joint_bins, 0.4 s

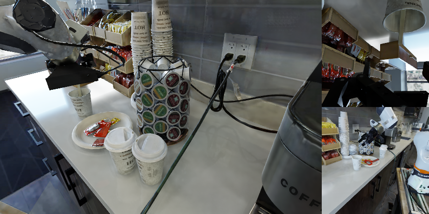R joints 36 -31 -54 -155 57 158 -114, 489 -61 219, 62 49 -61, -65 76 -5, 81. Camera 2 -615 456, 78 35 -52, 40 -92 -3

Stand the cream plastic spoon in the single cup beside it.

131 128 125 128 130 129 125 255
